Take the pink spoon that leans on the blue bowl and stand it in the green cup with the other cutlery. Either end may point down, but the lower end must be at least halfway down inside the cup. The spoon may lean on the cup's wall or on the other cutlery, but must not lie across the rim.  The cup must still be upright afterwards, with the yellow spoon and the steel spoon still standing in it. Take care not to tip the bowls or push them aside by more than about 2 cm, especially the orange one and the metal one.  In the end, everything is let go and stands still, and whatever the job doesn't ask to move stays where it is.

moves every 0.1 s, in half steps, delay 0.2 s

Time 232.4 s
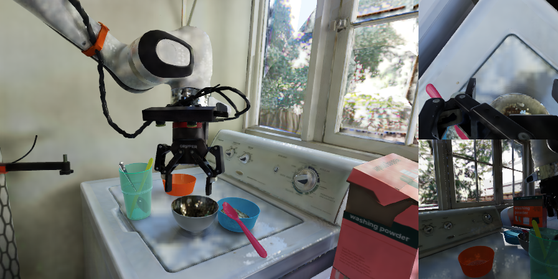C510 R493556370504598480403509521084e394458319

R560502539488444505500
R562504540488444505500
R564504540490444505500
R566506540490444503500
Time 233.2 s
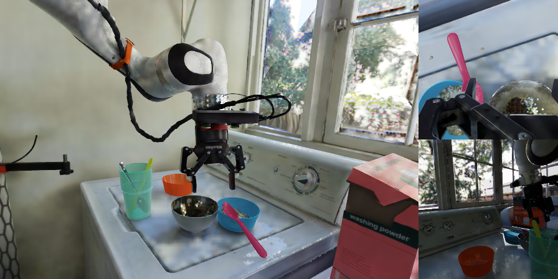C510 R507558380511596476406503467084e406463328

R545500528496466500500
R545500528496466498500
R540500524496472498500
R536500521496474498500
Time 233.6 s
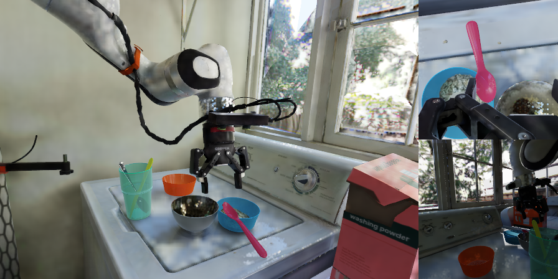C510 R512559384514596476412501452084e410465330

R534498519498478498500
R532498519498478498500
R532498519498478498500
R532498517498478498500
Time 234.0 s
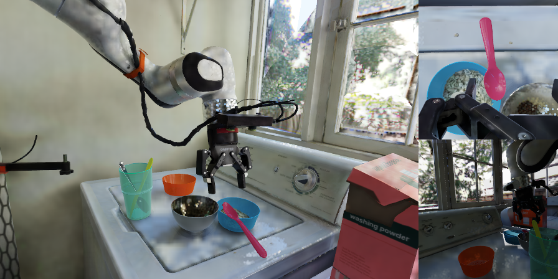C510 R515560386515596476417499444084e412466332

R527498513498484498500
R523496510500488498500
R519496508500492498500
R517494506500494496500
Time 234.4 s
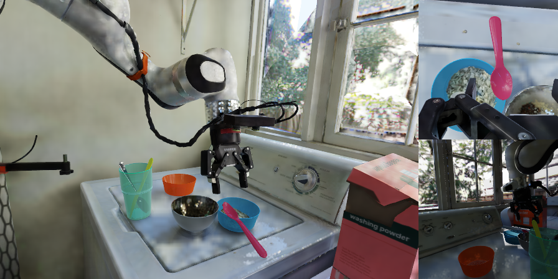C510 R517560388516596476421498439084e413467333

R515494505500494496500
R515494505500494496500
R513496505
R510498503
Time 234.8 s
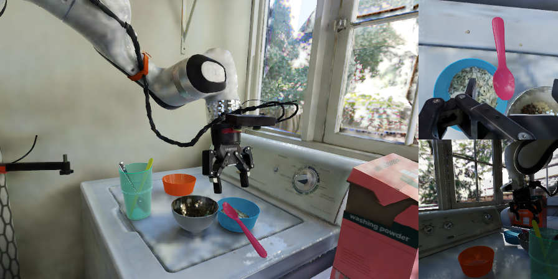C510 R518560388518596476422499437084e414468333

R506500501
hold
hold
hold
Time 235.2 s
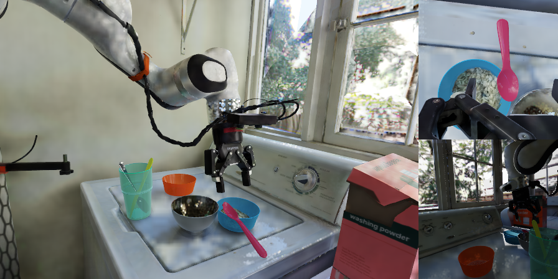C510 R519560388519595477423499436084e414468333

hold
R498518498504498504471
R498538496509496507471
R496552496509494509474
R490558497511496511484
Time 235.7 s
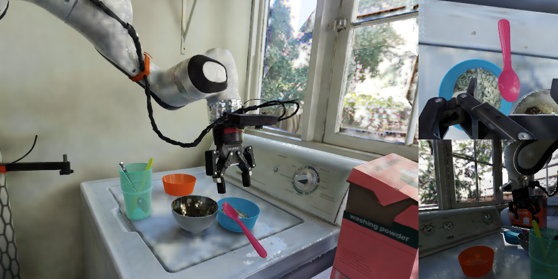C510 R520561389519596478424500435071e415468333

R484544502509498509493
R482536504509500507500
R480530506507500505500
R480528506507500505500
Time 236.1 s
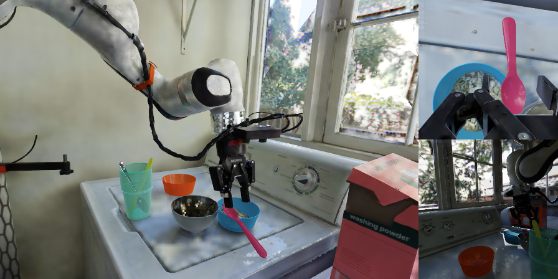C510 R521568388517596480426499433055e417469333

R480522504507502505500
R482520502507502505500
R482520502507502505500
R482522502507502505500
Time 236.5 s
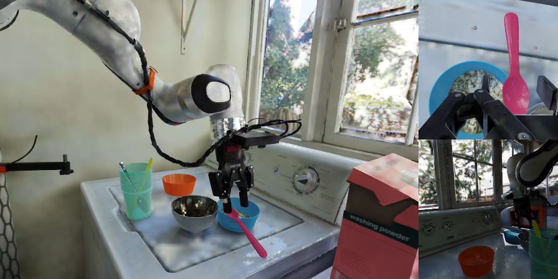C510 R521571388517597480426499433055e417470333

R482524502507502505500
R482520504507502505500
R484516504505502506500
R484510504504504504500
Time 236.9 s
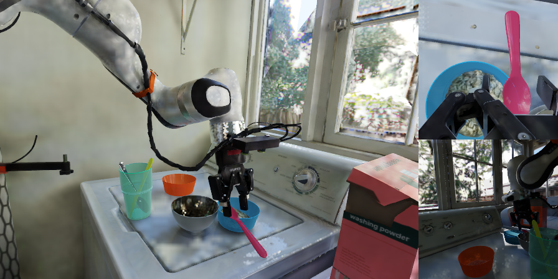C510 R521573388517597481426499432055e418470334

R484506504504504504500
R484504504506504503500
R484504504506504503500
R486504501504502504500
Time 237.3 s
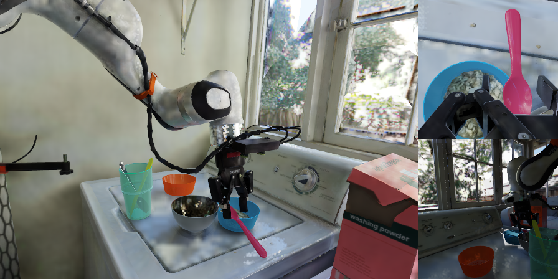C510 R520574388516597481426499433055e418470334

R488500497
R492498497
R494496497
R496494496
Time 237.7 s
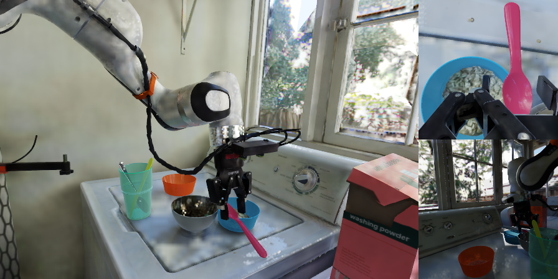C510 R519575389514597483425499433055e418470334

R498494496
R500496496
hold
hold
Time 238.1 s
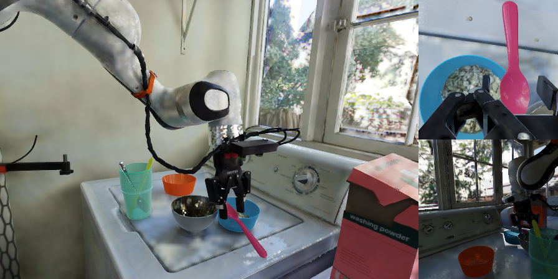C510 R519574388515597483425499433055e418470333

hold
hold
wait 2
R502502502500500500460
R500502502500500500460
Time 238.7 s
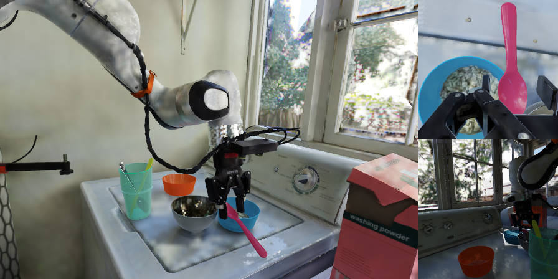C510 R518574388514597483426499433055e417470333

R500502502500500500460
R500502502500500500460
R500502502500500500466
R500502502500500500468
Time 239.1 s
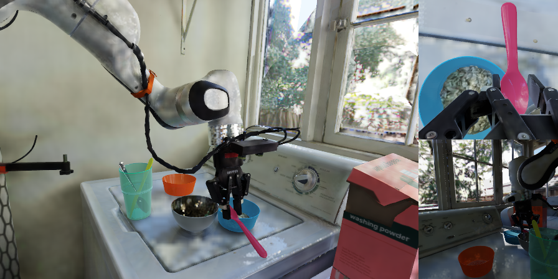C510 R519574388515597483426499433033e417470333

R500502502500500500468
R500502502500500500468
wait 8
R500476500
R500450500
R494420501504508500490
R488394497508516499490
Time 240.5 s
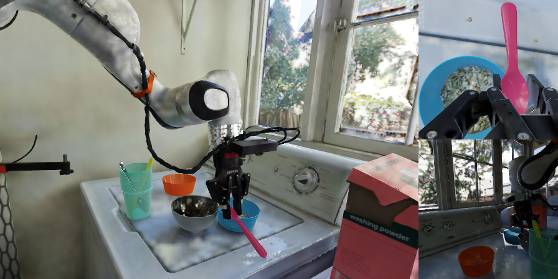C510 R519574389515597483426500433033e417469333

R471386493512528499490
R461388490516540496490
R453398486518548496490
R446410485520550498490
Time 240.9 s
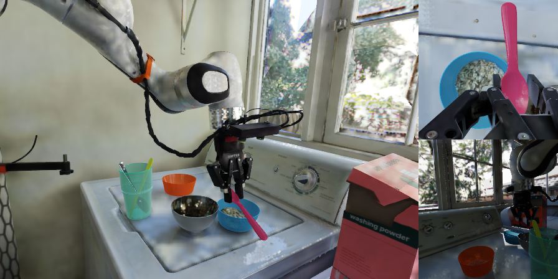C510 R518560391516598490420507440033e412466330

R438418482520552500490
R432422480522552500490
R424424481522552502490
R420426481522552502490
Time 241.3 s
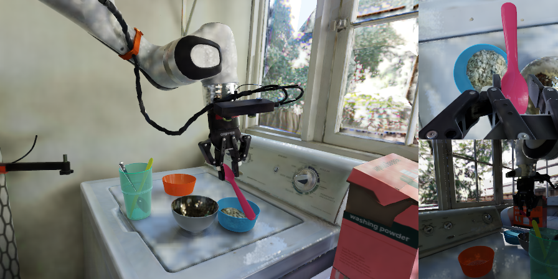C510 R513548392516599499409515462033e404462326

R412430482522552504490
R406434485523552506490
R400438487523552506490
R397440490523552508490
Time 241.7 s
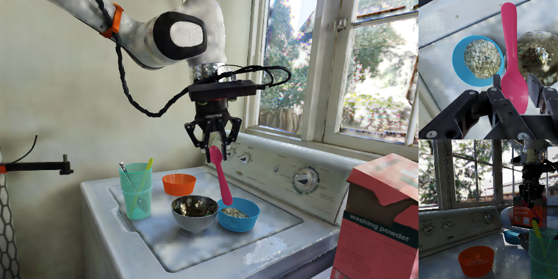C510 R504538392516598509402517488033e394458320

R395442490523550508490
R395442490523550508490
R395444490523550506490
R397444490523550506490
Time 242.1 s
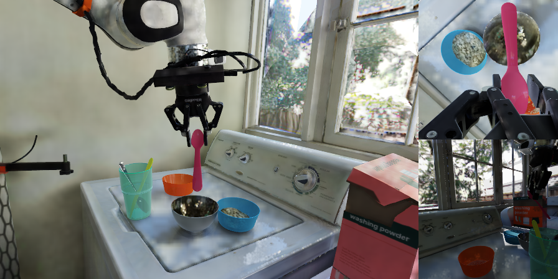C510 R491529393515597519402512514033e383456313

R397444492525550506490
R399446492525550506490
R409452493522548504490
R417456492520544502490
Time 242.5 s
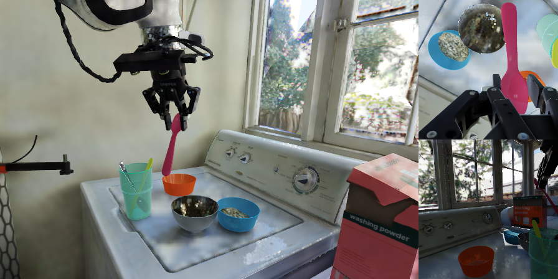C510 R478520394516595528407504537033e370456306

R441474492512532501490
R463488489506520499490
R481500492500512500490
R491504495498508500490
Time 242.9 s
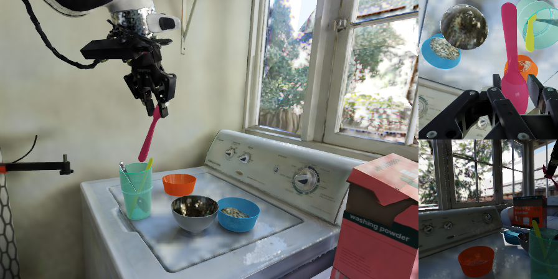C510 R469514393519592534414499552033e360458300

R494504497498506500490
R496502498
R496500498
R498498496
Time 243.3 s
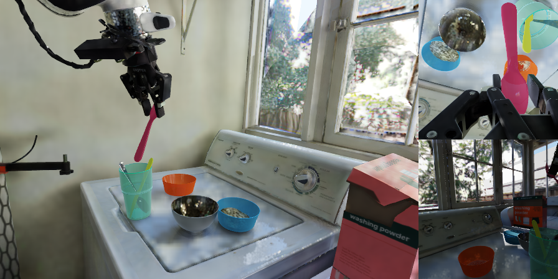C510 R468515393520592534416498554033e358459300

R499498494
R501498492
R501500494
R502500496
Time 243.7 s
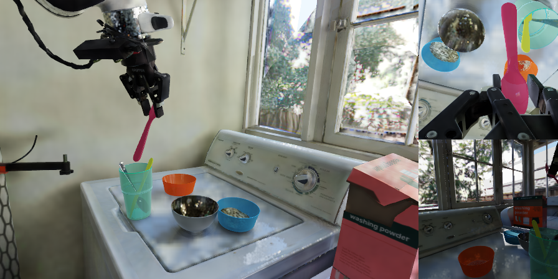C510 R467515393520592534416499555033e358459300

hold
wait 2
R482498518505506491490
R464494540513512485490
R445490557520518476490
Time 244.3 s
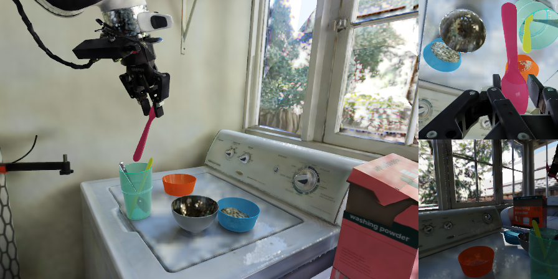C510 R467515393521592534417499555033e356460300

R430488565526520473490
R435490552524518478490
R442516542522516480490
R449540537522514482490
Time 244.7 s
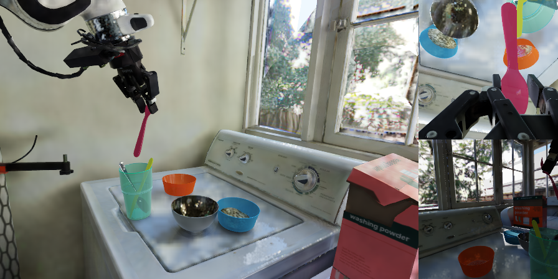C510 R460513403536585539422505563033e349462298

R466568525517510490490
R477586514512506497490
R488566505508502499490
R493568507506500501490
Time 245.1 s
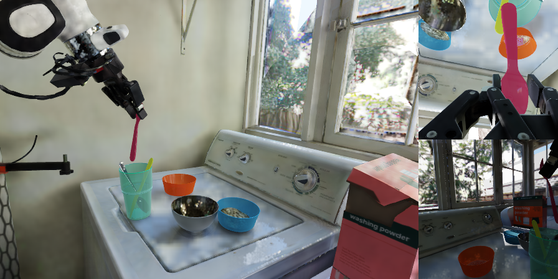C510 R455522407545579542427506568033e342465297

R493572511506498503490
R491560515506498503490
R492564517506498503490
R492562519506498503490
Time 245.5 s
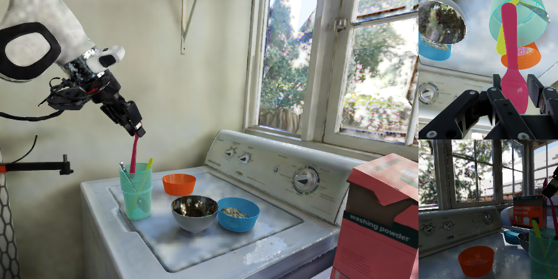C510 R455532406547578542427507568033e343465298

R490548519507498505490
R490546519505498506490
R490540519507498505490
R490538519506498503490
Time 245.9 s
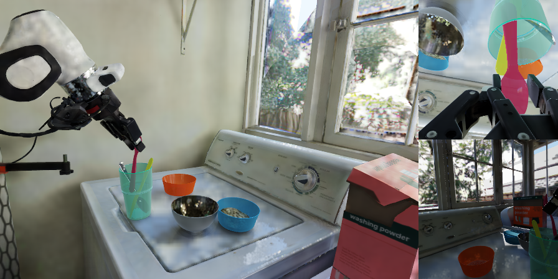C510 R455540406547578542427507568033e346463299

R490530519504498504490
R490526519504498504490
R492522519504498504490
R492520519504498504490
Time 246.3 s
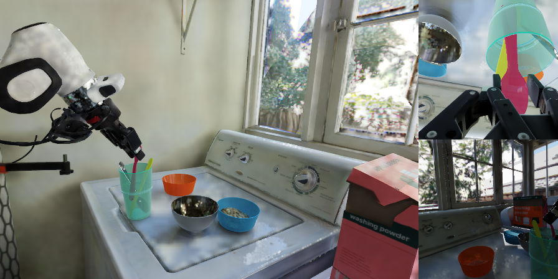C510 R455545406546578542427507568033e348462301

R492522517504498504490
R492522517504498504490
R492522517504498504490
R492516517504498504490
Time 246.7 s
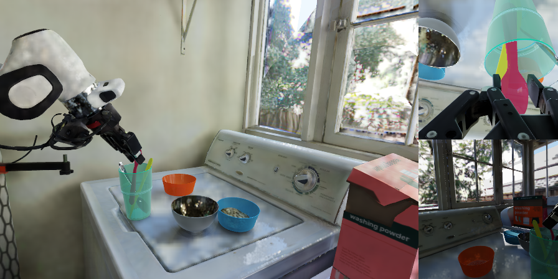C510 R455548406546578542427507568033e350461302

R490510517504498504490
R490506517506498503490
R490504517506498503490
R490502517504498504490
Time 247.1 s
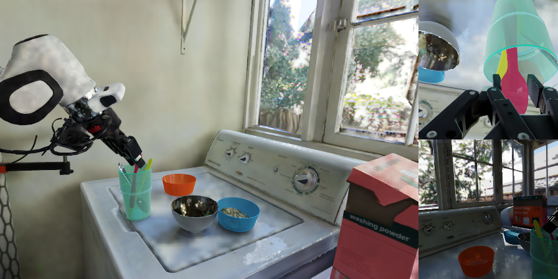C510 R455550406546578542427507568033e351461302

R492502517504498504490
R493502515
R497500510
R501500506
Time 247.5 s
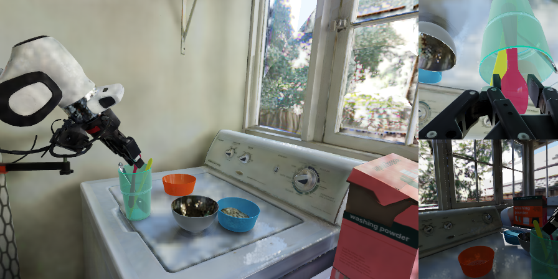C510 R454550407546577544427505568033e352461302

R504498504
R504496502
R502496502
hold
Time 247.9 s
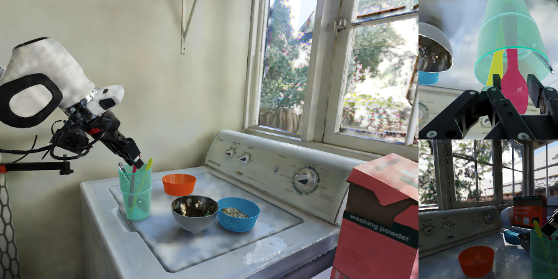C510 R454550408545578544427504568033e353460302

hold
hold
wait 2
R500500498498500500514
R500500498498500500508
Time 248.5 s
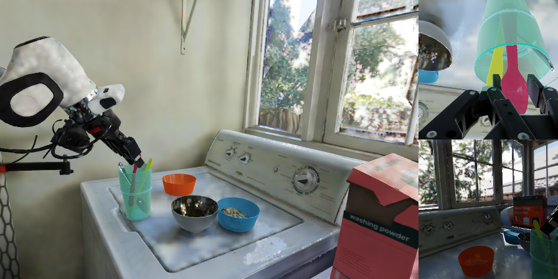C510 R454550408545577545426504568033e353460302

R500500498500500502508
hold
hold
hold
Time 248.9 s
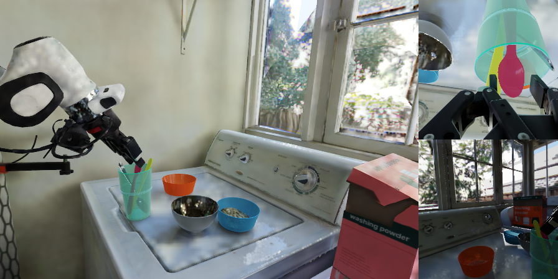C510 R454550408545577545426504567040e353460302

hold
hold
hold
hold
hold
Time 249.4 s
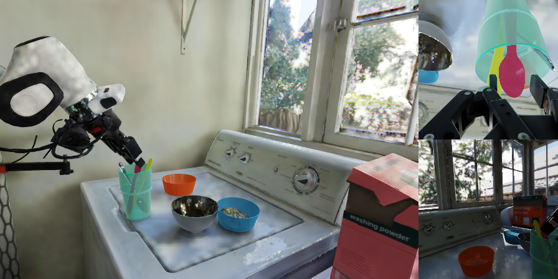C510 R454550408545578545426503567040e353460302

R493478495
R487458487
R480432480500500498540
R475416472500502496540
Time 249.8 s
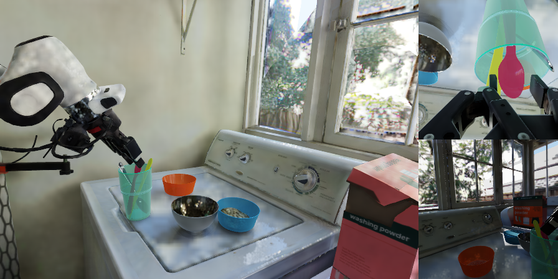C510 R453549408543578545426503567040e351461300

R468398463500502496540
R464388457500502496532
R466396457500502496523
R472410458499502494514
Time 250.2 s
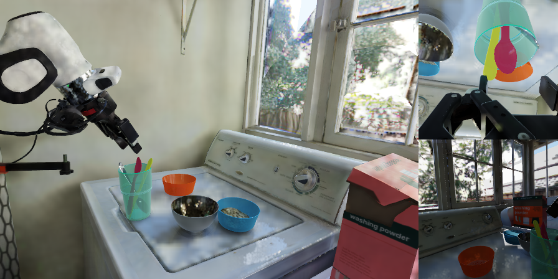C510 R450536406543579545426502567069e344465294

R483444467497502494505
R496474474497504494500
R504494482495504494500
R509504485496504496500
